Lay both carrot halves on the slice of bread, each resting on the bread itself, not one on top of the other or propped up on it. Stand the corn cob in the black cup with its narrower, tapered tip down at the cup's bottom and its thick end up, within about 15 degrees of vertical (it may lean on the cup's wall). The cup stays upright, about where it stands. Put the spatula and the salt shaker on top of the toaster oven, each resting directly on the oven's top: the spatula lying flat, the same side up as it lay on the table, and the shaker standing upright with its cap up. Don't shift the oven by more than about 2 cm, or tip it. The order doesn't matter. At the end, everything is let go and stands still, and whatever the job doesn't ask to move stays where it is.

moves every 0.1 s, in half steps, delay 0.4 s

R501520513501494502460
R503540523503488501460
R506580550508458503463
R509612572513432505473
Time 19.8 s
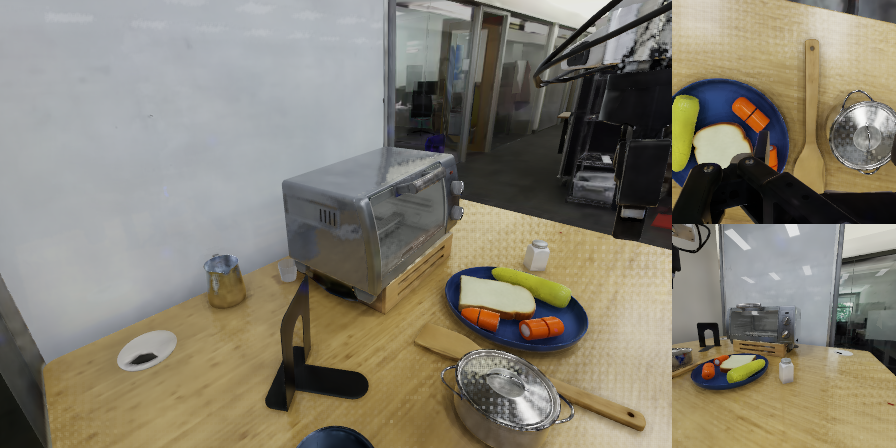C524 R580545334509599494440500420088e669453268

R512636586518412507484
R513648588518400507494
R511650582518400507500
R509646577518404506500
R504620555512432503500
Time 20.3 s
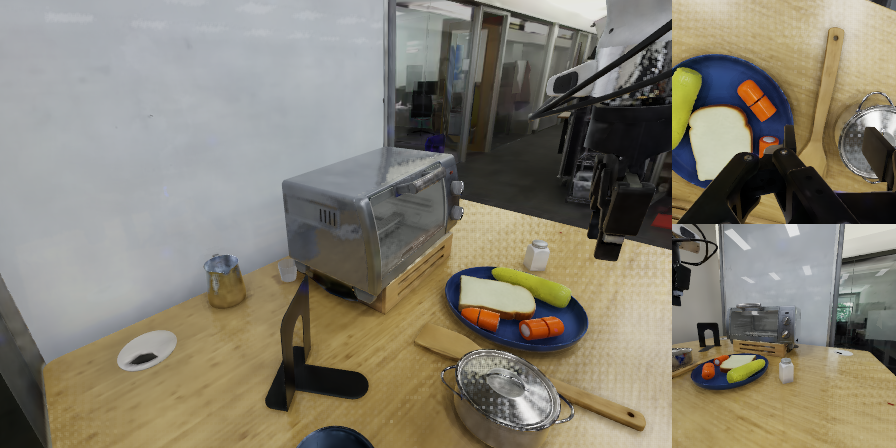C524 R581558342506600502463504407047e666451272

R499598539507458501500
R495560524504478500500
R494530518504488498500
R495510513504492498500
R495498513504494500500
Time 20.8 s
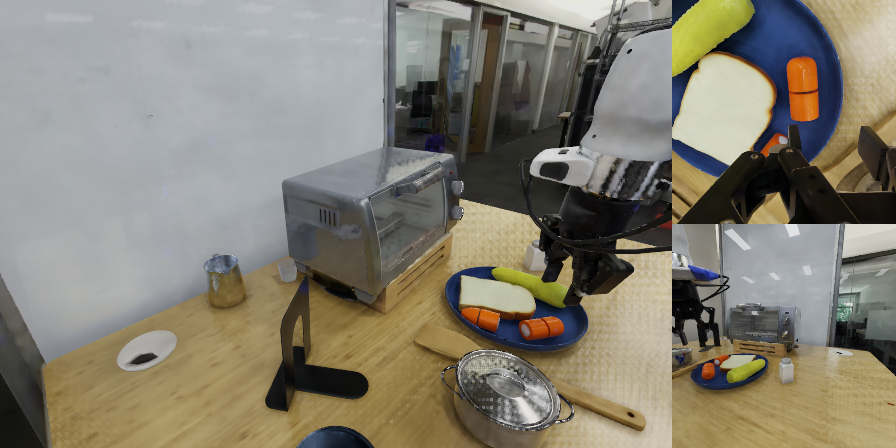C524 R583583354498599512512512401048e656448283

R495494515503494501500
R495494513
R497496512
R498498510
R498500505
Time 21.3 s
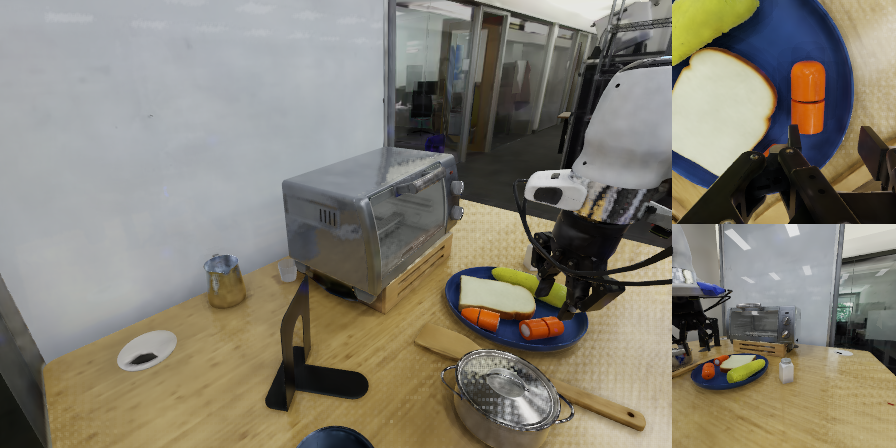C524 R583588355498599513515513402048e651448288

hold
hold
hold
hold
hold
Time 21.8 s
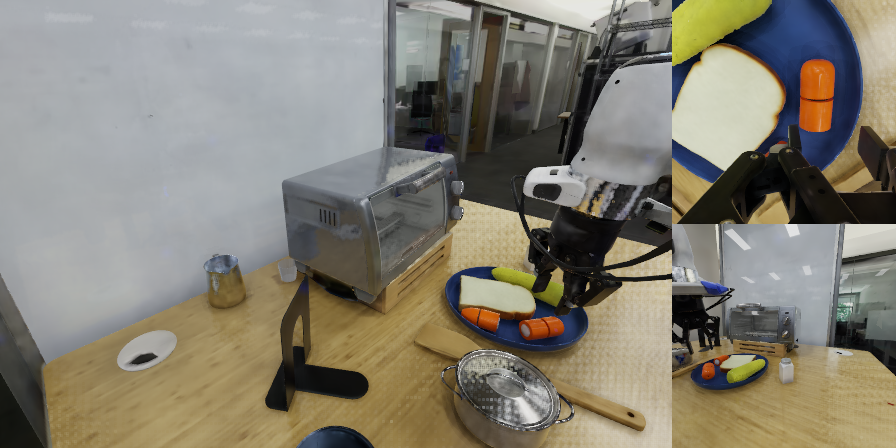C524 R583587356498599513517514402048e651448288

hold
hold
hold
R498508501
R499518503
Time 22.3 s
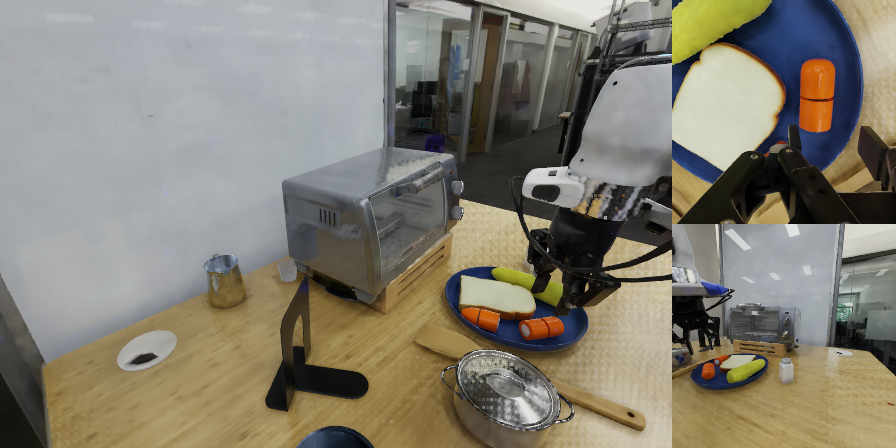C524 R582587356498599513517514402048e649448290

R498542505
R497562508
R499572507
R499576509
R502562510
R500550511
R500530511
R501514508
